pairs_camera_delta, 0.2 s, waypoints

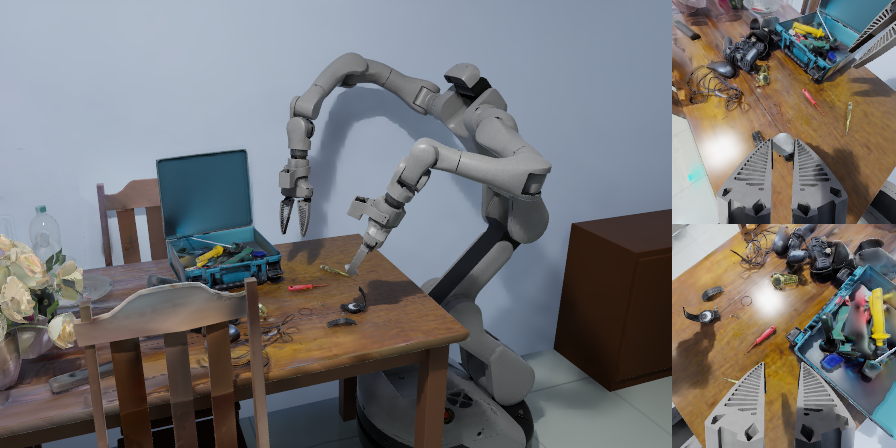R -139 24 1938, -8 99 14, -92 -12 36, 60. L 48 122 1688, -43 75 50, 26 -43 86, 38. Camera 850, 0 -94 -34

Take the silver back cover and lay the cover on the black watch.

R: position x=+0 y=+0 z=+1 rotation rx=+0.2 ry=-0.3 rz=+0.2 grip=+1 | L: position x=-15 y=+4 z=-1 rotation rx=-4.3 ry=+1.0 rz=-7.0 grip=-6
